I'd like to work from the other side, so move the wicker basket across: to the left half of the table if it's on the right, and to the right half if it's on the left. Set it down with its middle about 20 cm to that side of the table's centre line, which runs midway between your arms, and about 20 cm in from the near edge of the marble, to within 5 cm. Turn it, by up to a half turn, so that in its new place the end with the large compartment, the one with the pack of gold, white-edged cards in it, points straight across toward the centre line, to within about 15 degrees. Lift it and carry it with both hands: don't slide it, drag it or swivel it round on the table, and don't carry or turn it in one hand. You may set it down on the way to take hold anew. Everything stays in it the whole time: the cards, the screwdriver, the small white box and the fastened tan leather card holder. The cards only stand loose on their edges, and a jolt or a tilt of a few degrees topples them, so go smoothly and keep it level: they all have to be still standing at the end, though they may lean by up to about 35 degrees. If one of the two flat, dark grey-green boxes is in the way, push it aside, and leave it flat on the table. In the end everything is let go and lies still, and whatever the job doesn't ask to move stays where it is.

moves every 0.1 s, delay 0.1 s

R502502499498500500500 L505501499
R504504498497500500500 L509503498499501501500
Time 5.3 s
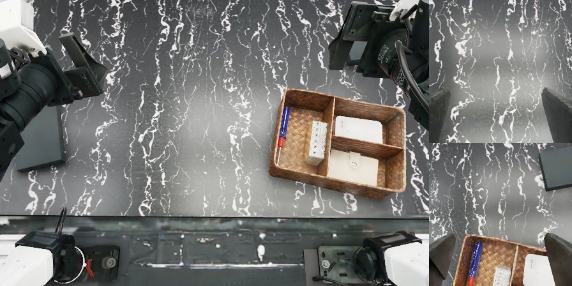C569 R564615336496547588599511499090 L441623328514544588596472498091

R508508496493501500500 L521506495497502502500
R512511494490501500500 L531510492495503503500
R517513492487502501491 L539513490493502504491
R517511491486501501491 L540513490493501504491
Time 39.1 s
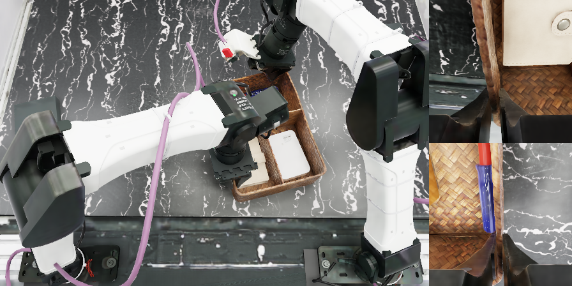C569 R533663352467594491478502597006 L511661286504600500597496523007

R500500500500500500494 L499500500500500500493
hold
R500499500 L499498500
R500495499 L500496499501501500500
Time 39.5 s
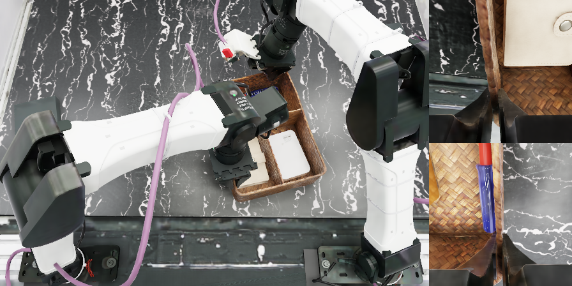C569 R533663352467594490477502597004 L511661286504600499597496524005

R500491499501500500496 L500493499
R500486499 L499487500
R501480499 L499482500
R501475499 L500477501
R500469499 L502471500
R499468499 L502470500
R499471498 L502471500
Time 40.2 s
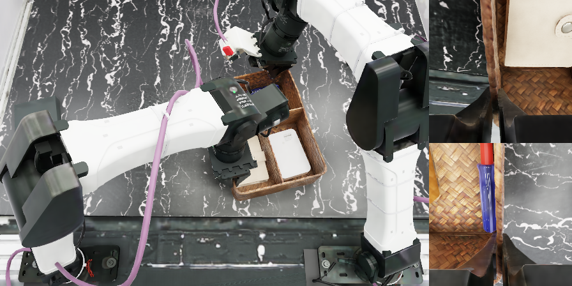C569 R533660352468594491477502597004 L511659287503600500597497525004

R499477497 L501476499
R499481497 L502479498
R499485497 L502482498
R498486497 L502483498
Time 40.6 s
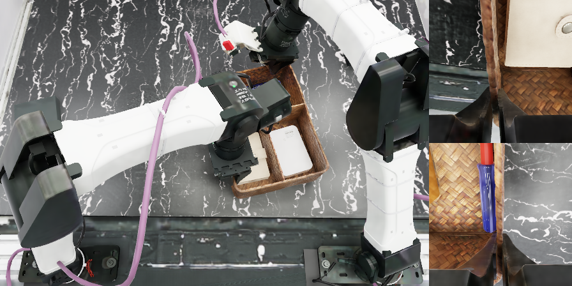C569 R533656352469595492477501597004 L511656287502600500597498525004

R498487497 L502484498
R498487497 L502484498
R499488497 L502486498
R499493497 L502490498
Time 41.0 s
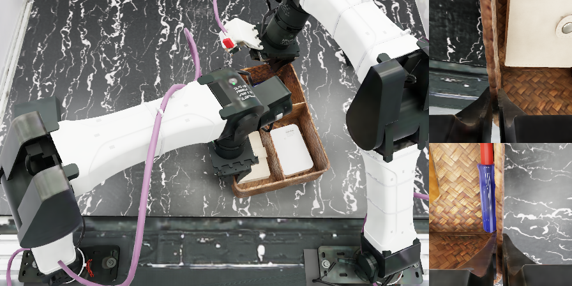C569 R533654352469595492477501597004 L511654287503600500597497525004

R498497498 L502494498
R498499499 L502496499
R498498500 L502498500
R498499501 L502499501
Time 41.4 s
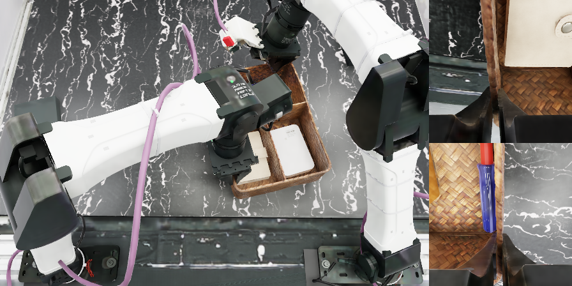C569 R533653351468594491477502597004 L510652286503600500597497524004

R498499501 L503499502
R498499501 L503500502
R499499502 L503500502
R499499502 L503500502
R499499502 L502500501
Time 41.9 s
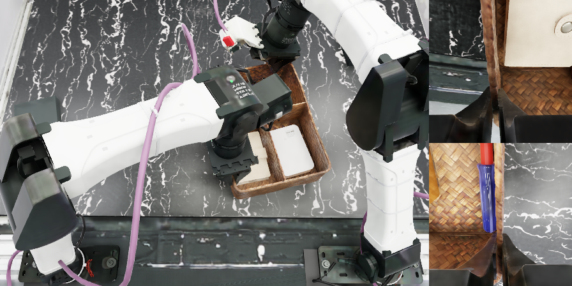C569 R533653351468594491477502597004 L510652286503600500597497524004

R499499501 L502500501
R499499502 L502500501
R499499502 L502500501
R499499501 L502500501
R499499501 L502500501
R499499501 L501500501
R499499501 L500501502
R498499501501501501496 L499501502501501500497
R498499501501502501496 L496501503501503500497
R498499501501504501496 L493501503501504500497
R499499500500506500496 L489502505501506500497
R499499499500508500496 L484502506501508500497
R498499498500510500496 L478503507501510500497
R497499497500511500496 L474504508501511500497
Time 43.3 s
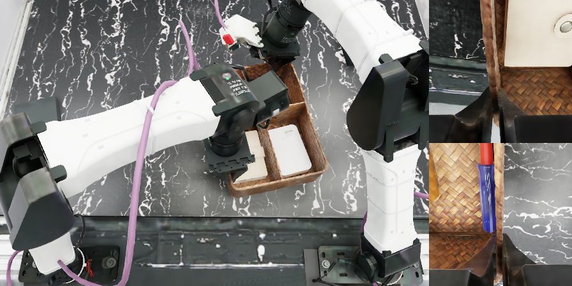C569 R533653351467594492482502598004 L507652287503600500598497520004

R496499496501513500496 L470505510501513500496
R495499496501514500496 L467505511501515500497
R494498495501516500496 L463505513501517500496
R494498495501518499496 L460505515501518500496
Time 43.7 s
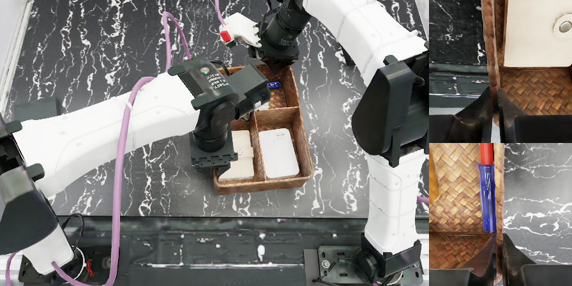C569 R532653350466594495494503600004 L499651289503600501600497507004

R493498494501520499496 L457506518501520501496
R493499493501521499496 L455507520501522501496
R493499491501523499496 L454508522501523501496
R492499489501523498496 L454508523501524500496
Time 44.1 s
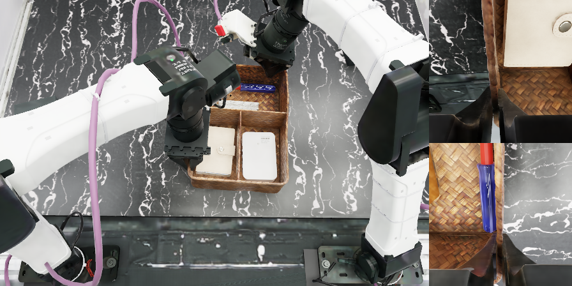C569 R530653348465594501510503599004 L488651294503600500600497491004

R494499491501519498496 L464508518500519500496
R493499490501519498496 L464508519500520501496
R492500488501520498496 L464509520500520501496
R493501488500518498496 L467509518500518501496
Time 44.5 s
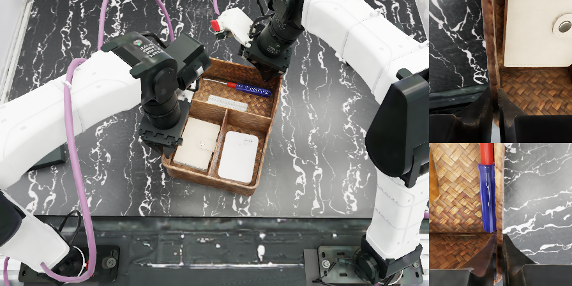C569 R528653345466594508529503596004 L476651300503600501596498473004

R489501487501519498496 L464509520500519501496
R487500485501521498496 L462508522500521501497
R489501485501519498496 L467509519499519501497
R487501482501521498496 L465509521499521501497
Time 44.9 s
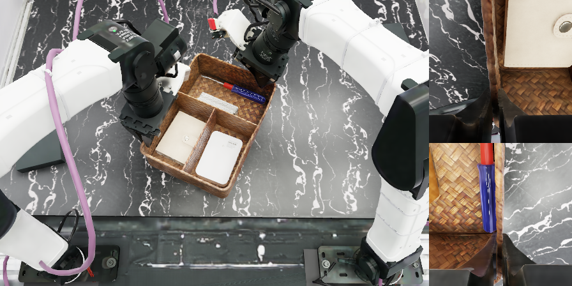C569 R526653341468594514545503589004 L466650306502600501590498456004

R486501481500522498496 L464509523499522501497
R488501483500520498496 L469509521499519501497
R485501481500522498496 L468509525499522501497
R483502479501524499496 L467508529499524502497
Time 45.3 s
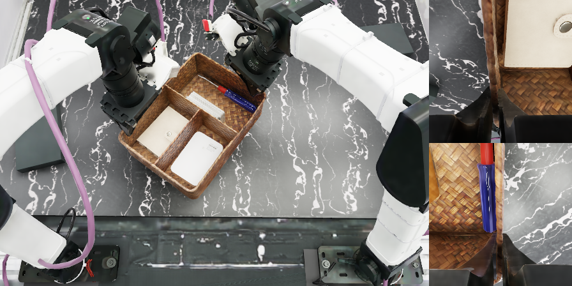C569 R520652335471594519562503578004 L455650313503600501579498439004

R488502483501520499496 L473508525499520502497
R484502482501522499496 L473510527498522502497
R481503480501523498496 L471512528498523503497
R476504476501526498496 L468513532497526503497
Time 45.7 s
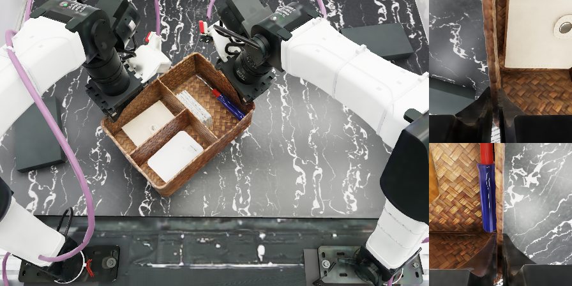C569 R516652330475594523575504566004 L448649319503600502567500426004

R472503474501527499496 L467512533497527503497
R471502474502527500496 L470512531496527503497
R471502475502526499496 L473513530496526503497
R472502476502525499496 L476513527496524503497
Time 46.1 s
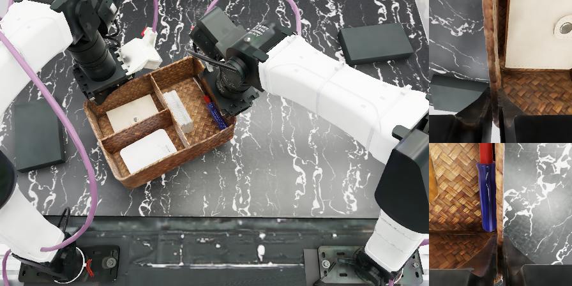C569 R508653322482594528589504545004 L439649329502600503546502411004

R472502477501523498496 L477514524496522503497
R472501481501521498496 L479515522496520503497
R471502484502519498496 L479515521496518503497
R472505488502517498496 L480517519496516503497
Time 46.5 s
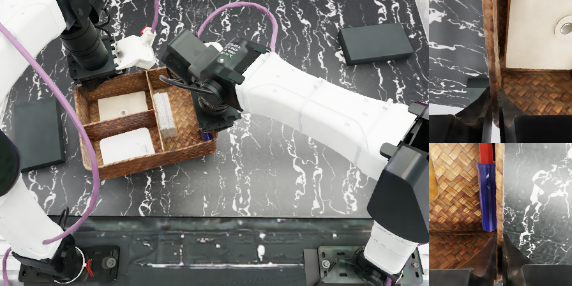C569 R500652314488594531597504524004 L435648336501600503525502403004

R474507489502516498496 L482520517496515503497
R477509491502513498496 L484522514496513503497
R480511493503512498496 L485523513496511503497
R483512496503510497496 L486524512497509503497
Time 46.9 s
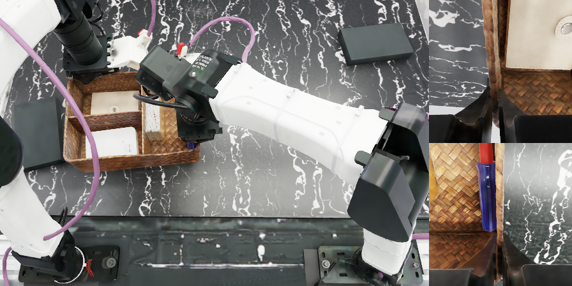C569 R492653309493595531599505509004 L431649340501600502510502401004

R485512499504508497496 L487524512497508503497
R487512502504506497496 L487524511498506503497
R490512503504505497496 L488525509497504503497
R492512504504503496496 L489526507497503503497
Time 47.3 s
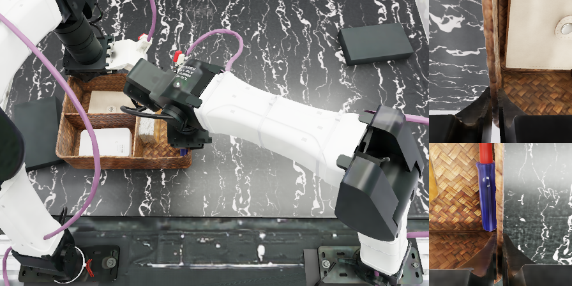C569 R488655306495595531600505500004 L431651343501600502502502400004

R493513504504502496496 L488527505497501502497
R495513505505500496496 L488528503497500502497
R496514505505499496496 L488529501496499502497
R497514504504499496496 L488530499495498503497
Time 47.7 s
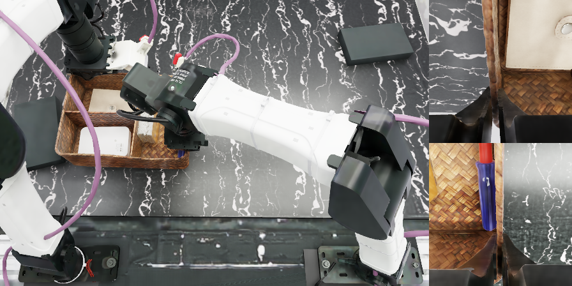C569 R487657306496595531600505497004 L431652345501600503498503400004

R497514505504498496496 L488530500496498503497
R497515505504498497496 L488530500496498503497
R498516505504498497496 L489530499495498503497
R497516505505498497496 L489529499495498504497
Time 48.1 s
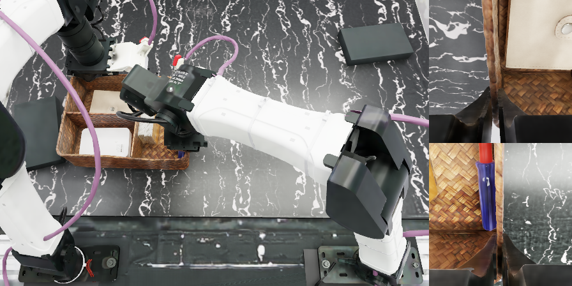C569 R487658306497595531600504497004 L431654345502600503498503400004

R498516505505498497496 L489529499495498504496
R498516505504498497496 L489529499495498504497
R499516504504498497496 L489529498495498504496
R499516504504498497496 L489528498495498504497
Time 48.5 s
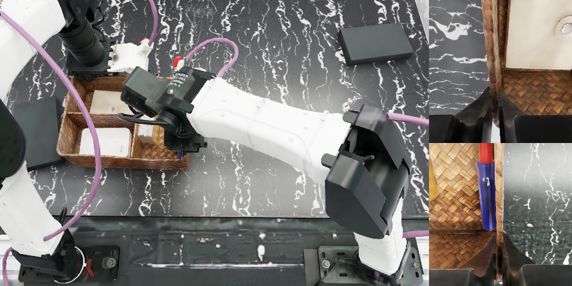C569 R487659306496595531600505496004 L430655345501600503498503400004

R499516504504498497496 L489528498495498504497
R499514504504498497496 L489527498495497504497
R500514504504498497496 L489527497495497504497
R500513504504498497496 L491525497495498503496
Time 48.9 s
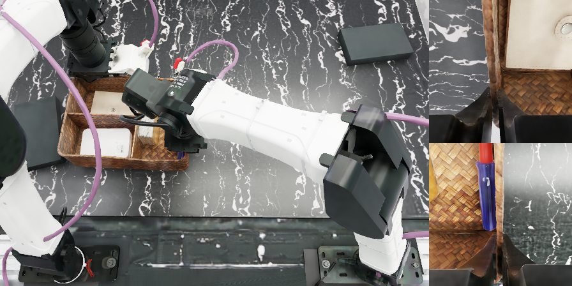C569 R487661306496595531600505496004 L430657345501600503498503400004

R499511505505498497496 L490518498497498503496
R498508507506498498540 L490508501500498503540
R498506507506498498540 L491503502501498503540
R499504507506498497536 L493501499500498502536
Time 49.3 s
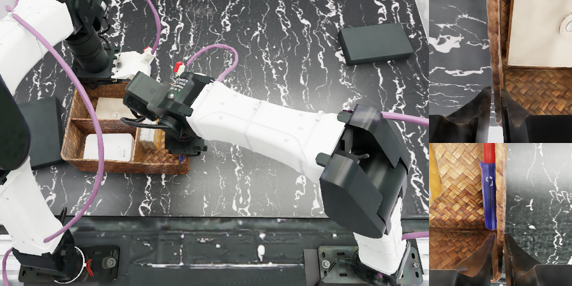C569 R486662305495596529600506497025 L429661346499600502498502400025

R503503507506498495505 L502499490495499499505
R505504508506499495500 L507499486494500498500
R506504509506500495500 L507499486493500497500
R506504509506500495500 L508499486494500497500
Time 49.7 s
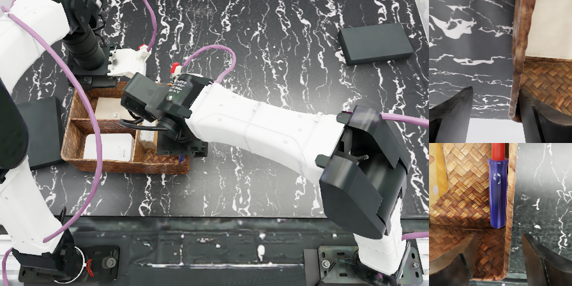C569 R485662304493595529600507498045 L426661348496600505500505400045

R506504509506500495500 L508499486494500497500
R506504509506500495500 L507499487494500497500
R506503509506500495500 L507499486494500498500
R505503507505501496500 L507499488494500498500
R504504505503501497500 L507499489495500498500
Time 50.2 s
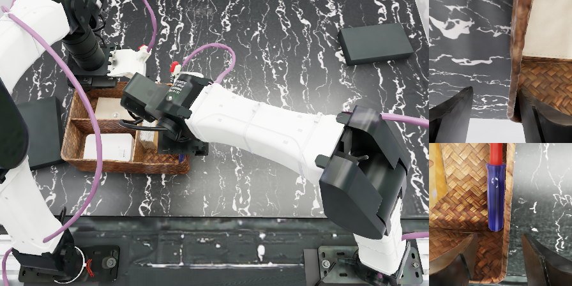C569 R486662306495595532600506499045 L426661347496600504500504400045

R503504503 L505499492496500497500
R502504501 L506499497498500497500
R501504500 L505498500
R501504499 L504498502
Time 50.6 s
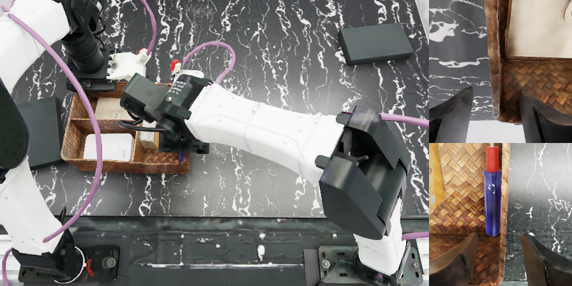C569 R486662307497594535600504499045 L426661345497600499499499400045

R501504499 L503499502
R501504499 L502500501
R501504499
R501504499
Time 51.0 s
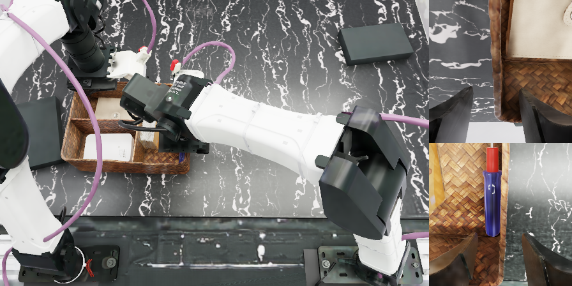C569 R486662307497594535600504499045 L427661345498600499500499400045

R501504499
R501504499
R500503499
hold
hold
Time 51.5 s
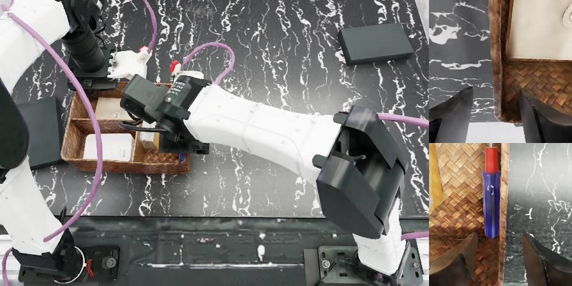C569 R486663307497594535600503499045 L427661345498600499500499400045

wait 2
R500497499 L499498501
R500495499 L499495501
R500488498 L499488501
R500480497 L499482499
R500468495 L499473497
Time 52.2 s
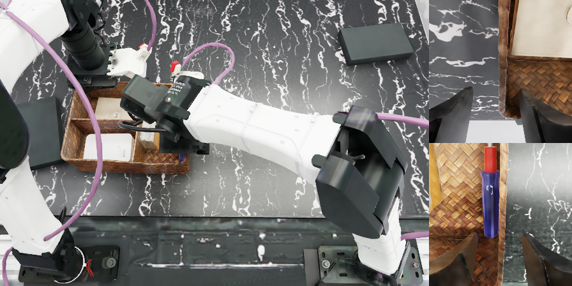C569 R487662306498594534600502499045 L427658346499600501500501400045

R499457494 L499466494
R504452489500500501505 L499461488498500501505
R510450483500500501505 L499460481497500501505
R518453477500500501511 L498465472496500501512
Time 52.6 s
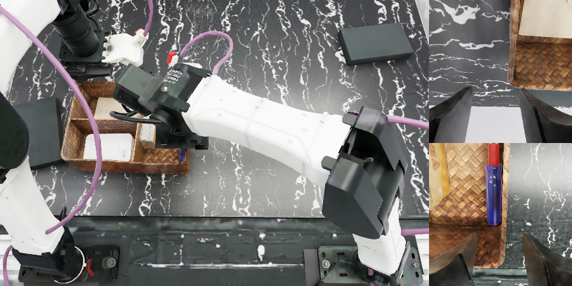C569 R486655306498594534600502499048 L428650347499600503500503400048

R522451475501500502508 L497465466497500501509
R521456478502500503514 L496469467499499501514
R520468481501501502509 L497473470501500500509
R519483484500501500506 L497482473501500500506
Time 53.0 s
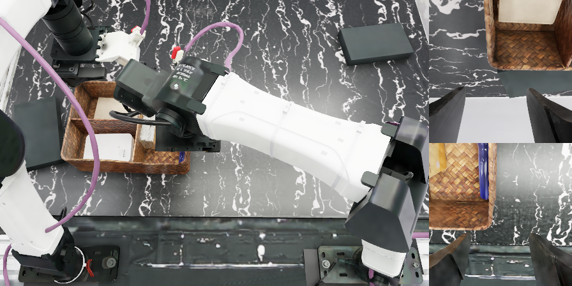C569 R491643300496594534600504500065 L428641341498600501500501400065

R517491487 L497491476
R515492489 L498494480
R513488490 L498494482
R512485490 L498494482
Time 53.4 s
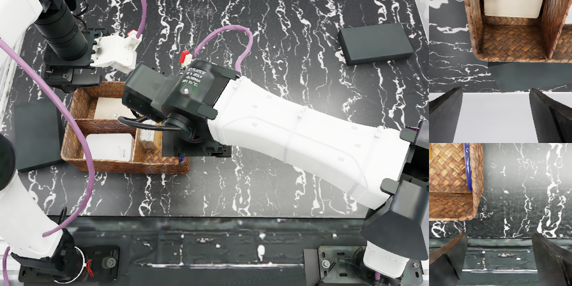C569 R494645298499594533600501500065 L427641337498600500500500400066

R511486491502501503500 L498493482
R508487492 L498493486
R505488494 L499493490
R501488497502500503500 L499495492
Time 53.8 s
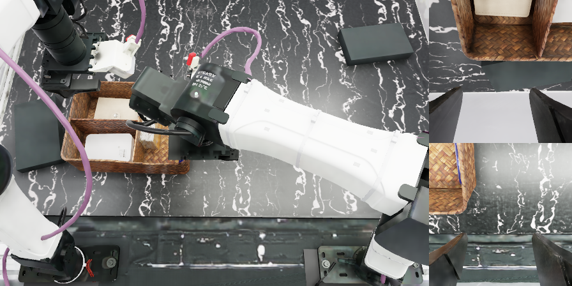C569 R497644297499594533600501499065 L427640335498600499500499400066

R501489497 L499495492
R501489497 L499495492
R501489497 L499495492
R501490497 L499495494
R501492498 L499496497
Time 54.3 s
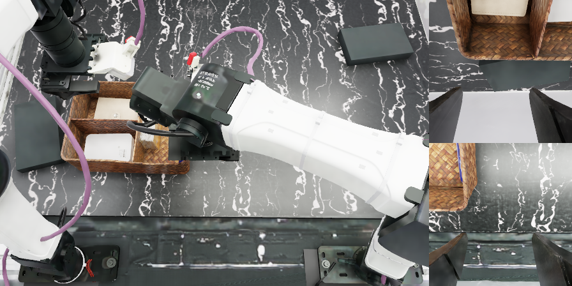C569 R497642296498594533600502500065 L427640333498600500500500400066

R501497500
hold
R501503501 L500503500
R501503501 L500502500
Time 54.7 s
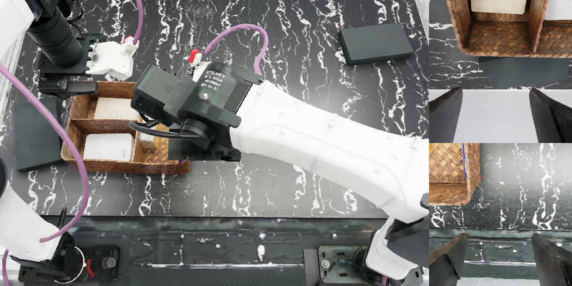C569 R497640296496594534600505500065 L427638332498600501500501400066

R501503501
R501503501
R501503501
R501502501
R500502501
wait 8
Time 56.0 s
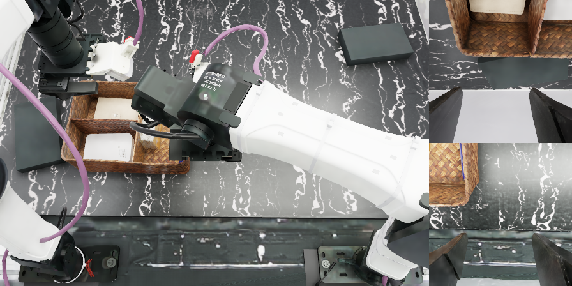C569 R498641296497594534600504499065 L427639332498600501500501400066

hold
hold
hold
hold
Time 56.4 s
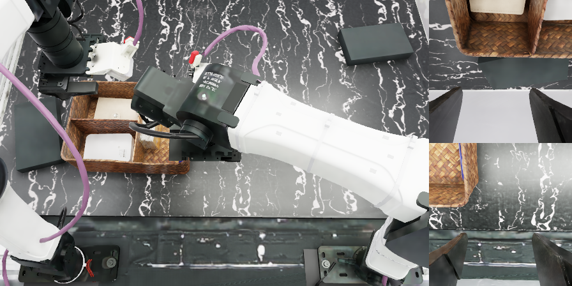C569 R497641296497594534600503499065 L427639332498600501500501400066

done
